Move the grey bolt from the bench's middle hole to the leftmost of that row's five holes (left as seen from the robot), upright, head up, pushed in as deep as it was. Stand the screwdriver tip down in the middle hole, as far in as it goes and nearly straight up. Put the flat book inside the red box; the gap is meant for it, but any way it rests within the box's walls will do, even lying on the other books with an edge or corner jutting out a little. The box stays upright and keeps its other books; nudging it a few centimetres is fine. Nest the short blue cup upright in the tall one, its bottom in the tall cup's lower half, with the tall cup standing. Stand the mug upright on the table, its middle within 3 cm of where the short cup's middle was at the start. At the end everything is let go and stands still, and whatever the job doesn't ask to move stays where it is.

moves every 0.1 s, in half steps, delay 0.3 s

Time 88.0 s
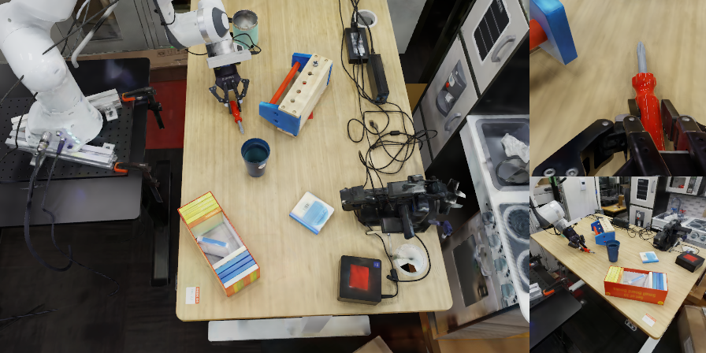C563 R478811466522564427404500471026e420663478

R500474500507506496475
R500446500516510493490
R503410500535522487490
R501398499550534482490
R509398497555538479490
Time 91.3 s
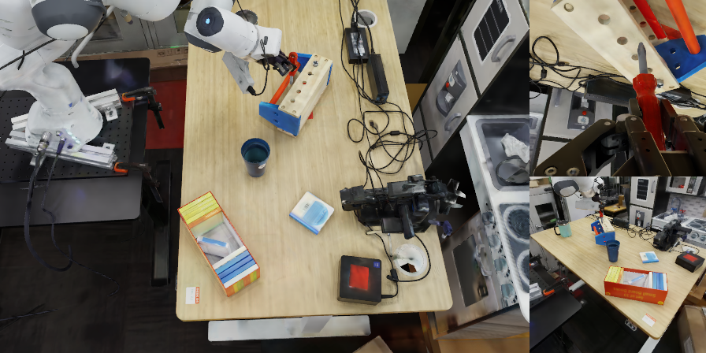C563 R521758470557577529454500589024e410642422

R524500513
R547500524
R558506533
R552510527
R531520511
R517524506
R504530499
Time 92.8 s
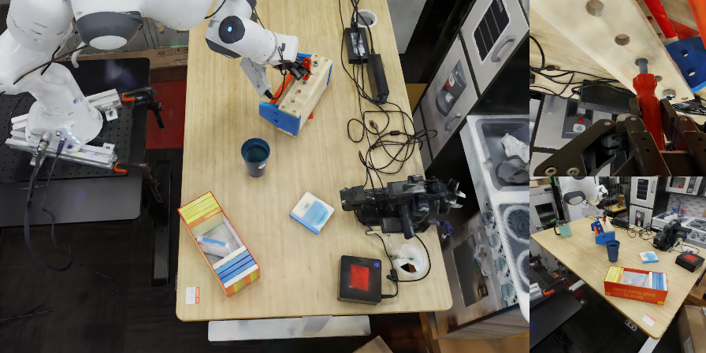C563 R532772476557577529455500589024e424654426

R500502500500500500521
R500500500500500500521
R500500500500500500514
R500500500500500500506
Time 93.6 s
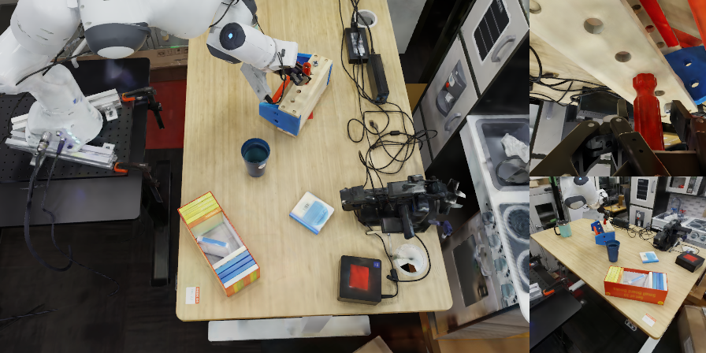C563 R532776476557577529455500589045e426657425

R465438453499504507540
R465442428499508513540
R485474397496512516540
R496508380496512516531
R509538370496512516522
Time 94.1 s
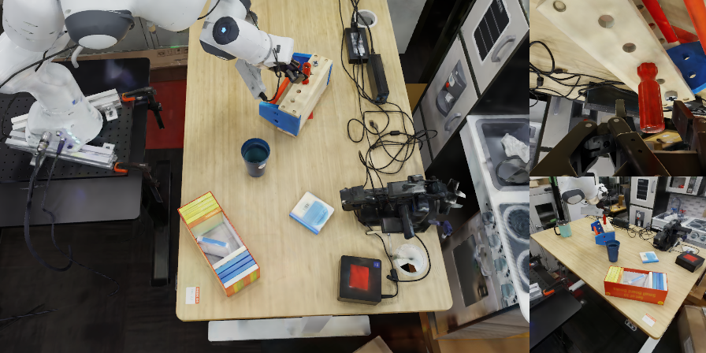C563 R529767470556578527457500590053e419650424

R516538374496512513513
R518538381496510513500
R518542387496510513500
R519544383497510511500
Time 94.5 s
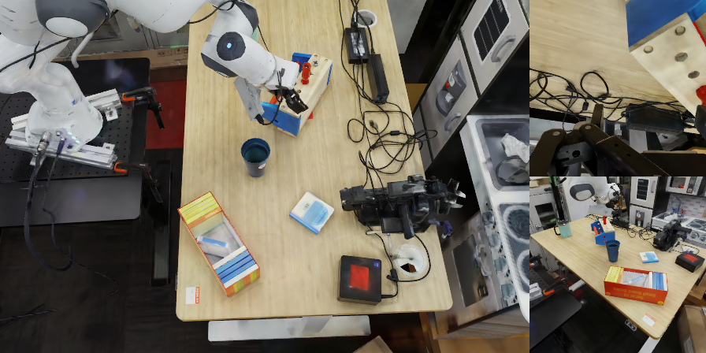C563 R528768444550584520465499594086e414644424

R520544378497510511500
R519544383497510511500
R520542384496510513500
R520544393496510513500
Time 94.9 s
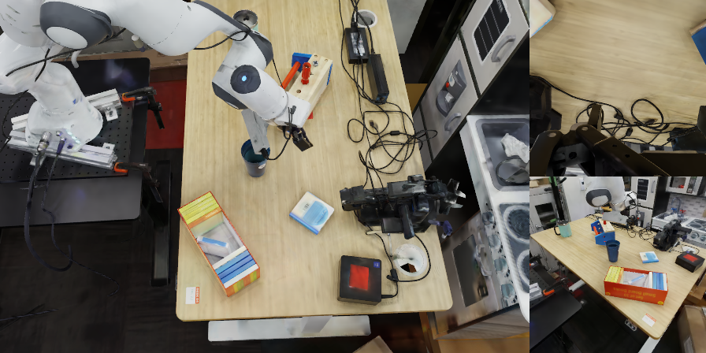C563 R531776423545588514472499596088e417648421

R520548393497512514500
R518552398497510511500
R517554404497510511500
R512552435497508508500
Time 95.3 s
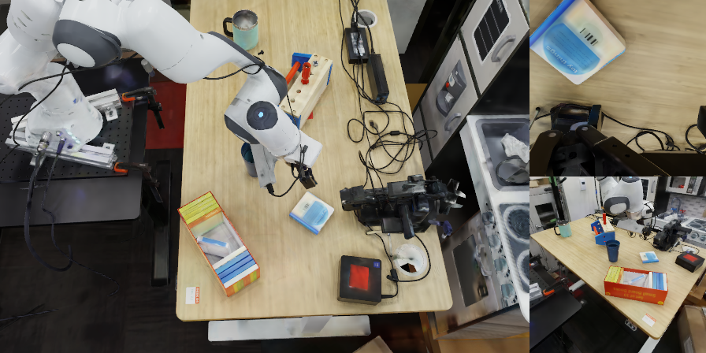C563 R534785398538592509479499598088e423657416

R510546459497506508500
R507524487
R504504496
R500494500
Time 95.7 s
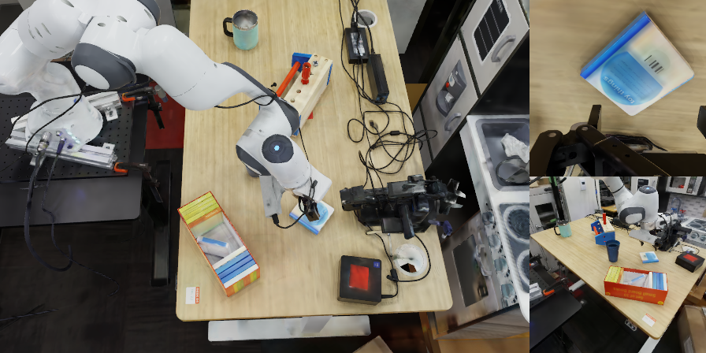C563 R537797379531595504486500599088e430669412

R496496499
R496498499
R497496500
hold
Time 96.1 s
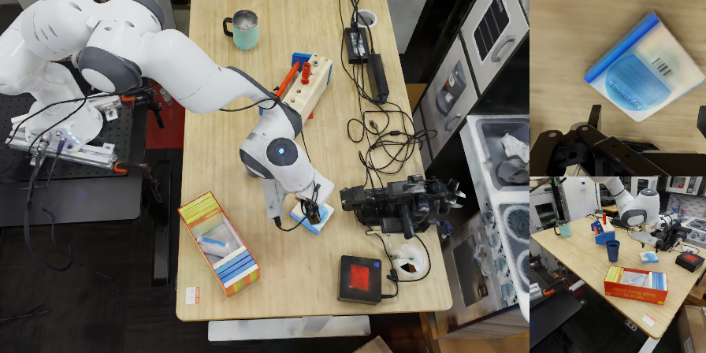C563 R538800377530595503487501599088e432672412

hold
hold
hold
R523494500500500497500
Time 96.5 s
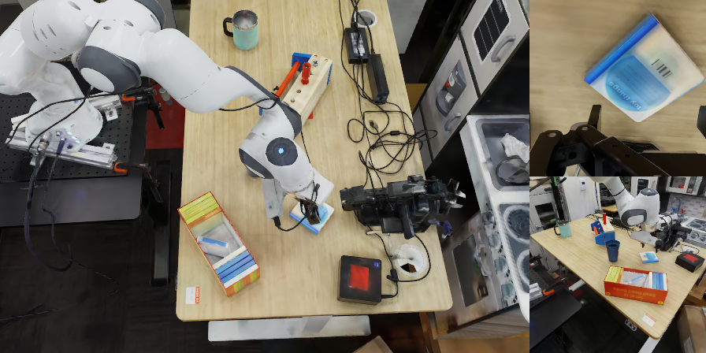C563 R538800377530595503488500599088e431672412

R545488503501500496500
R562514503503500492500
R562546503503502489500
R540566497501502490500
R518560499500500494500
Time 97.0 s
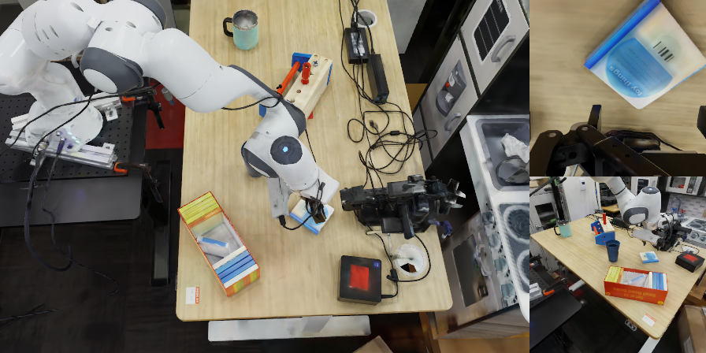C563 R543798378532595504488500599088e432675412

R504542499
R501538499
R492528491500500503500
R482512484499502507500
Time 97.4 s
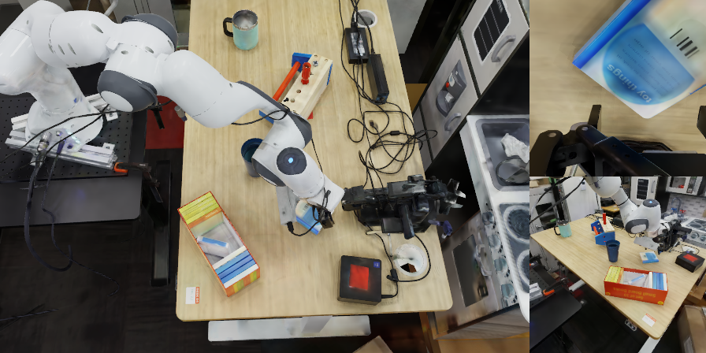C563 R549810378536593504489500599088e436687411

R476500470497506523500
R472502463497510537500
R478504457497512540500
R480506455497512534500
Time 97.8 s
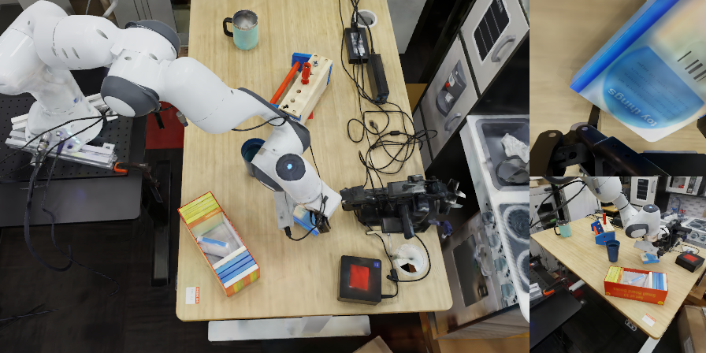C563 R547815377534594504489500599088e437690410

R476510450498512521500
R479504453499510510500
R478502457500510503500
R473502459500512503500
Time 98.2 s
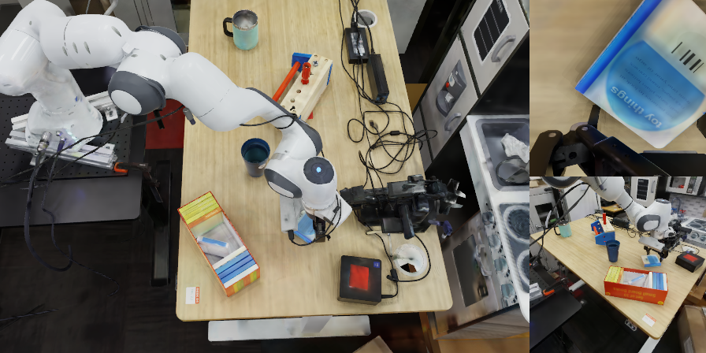C563 R540816368507600500499500600088e439696413

R473502459500512503500
R473500462501512504500
R473500462501512504500
R473500462501510501500
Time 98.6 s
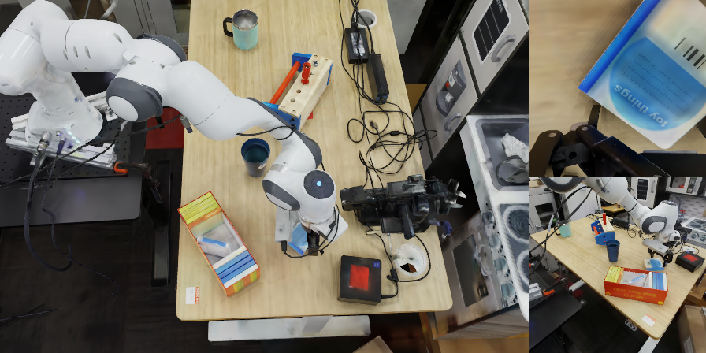C563 R535816358504600499507501600088e438698410

R473502462501510501500
R471504462500512503500
R471500462500512503500
R470502464501510501500
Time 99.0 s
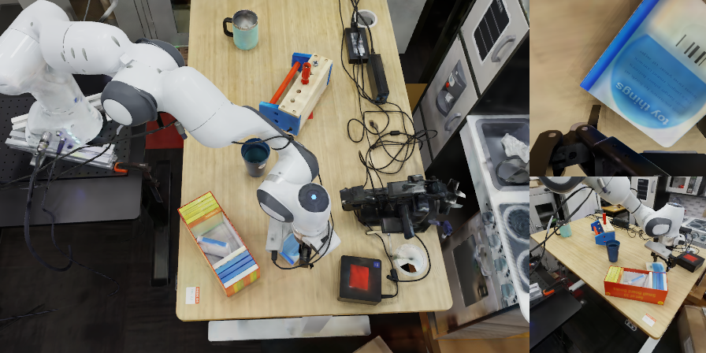C563 R529816350501600499516500599088e437698407

R469502466503512500500
R466500463500512500500
R470500467500510500500
R473500473500510500500
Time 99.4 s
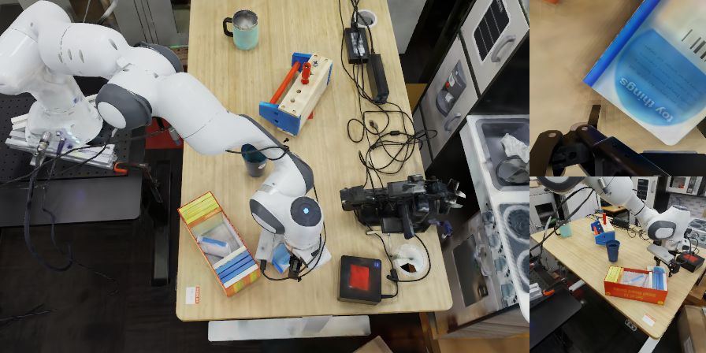C563 R523816342499600500524500597088e435697404

R486502486
R496500496
R503500506
hold
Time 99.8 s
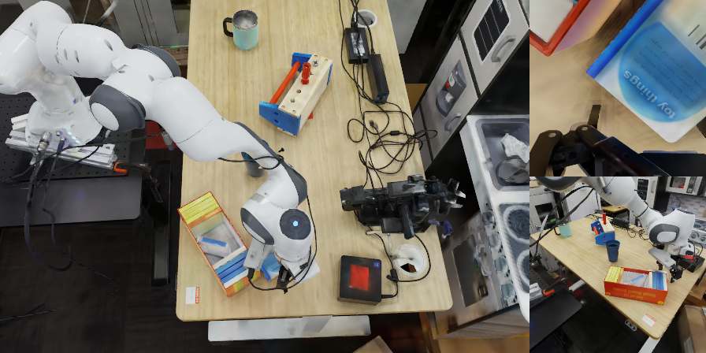C563 R518816336499600500531500595088e434696401

hold
hold
hold
hold
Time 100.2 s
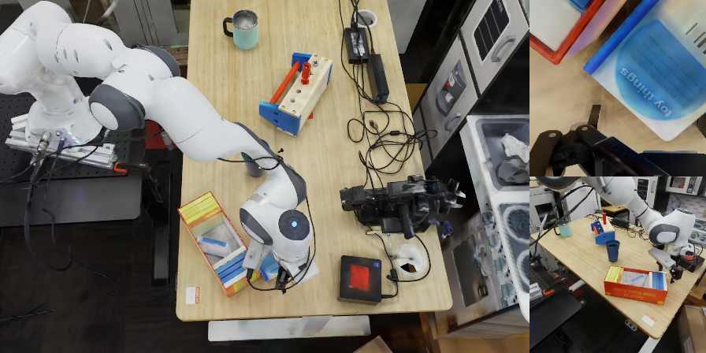C563 R517816336499600500532501595088e434695401

R494500494
R489502489
R487502490500496500500
R492500497500492500500
R496500504500492500500
R494500503500494500500
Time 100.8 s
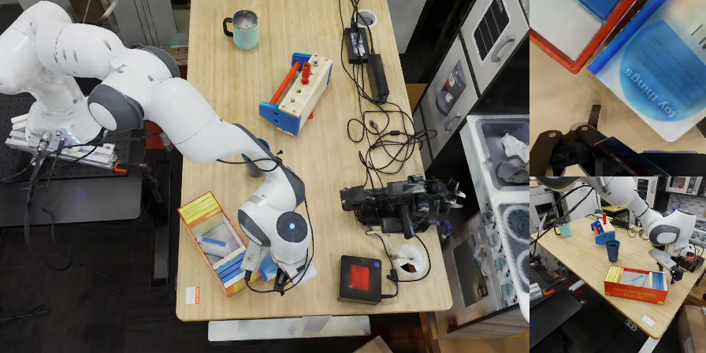C563 R516817335499600500531500595088e433695401

R494500497
R493500496
R487492490
R483484489
